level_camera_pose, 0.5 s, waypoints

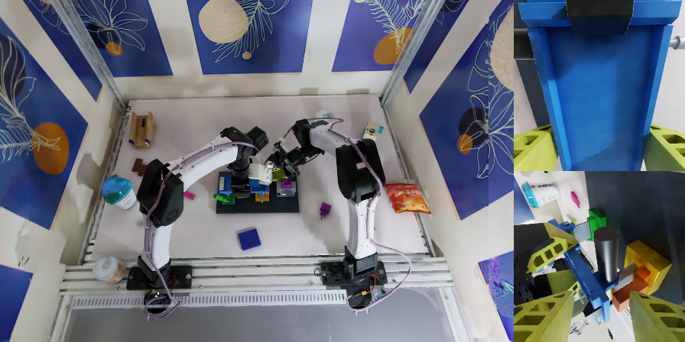R 27 849 483, -82 47 -33, 52 85 -7, 42. L -64 857 448, 1 100 -1, 0 -1 -100, 60. Camera 949, -2 86 51, 100 2 0
R507712371418547467552585493042 L484714362501600499500499400060

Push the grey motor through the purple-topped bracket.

R510712378417549474551586499042 L484714362501600499500499400019
